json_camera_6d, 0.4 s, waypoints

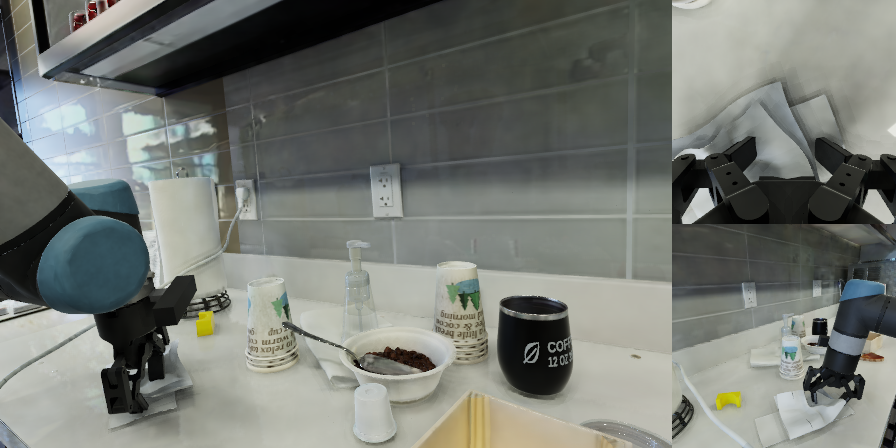R -266 239 537, 6 95 31, 8 30 -95, 59. Camera 288, -7 -99 -10
{"arm": {"position": [-0.266, 0.239, 0.537], "rotation": [0.995, -0.079, 0.061, 0.083, 0.303, -0.950], "gripper": 0.059}}

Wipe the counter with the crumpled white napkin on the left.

{"arm": {"position": [-0.246, 0.241, 0.517], "rotation": [0.995, -0.078, 0.059, 0.080, 0.301, -0.950], "gripper": 0.060}}
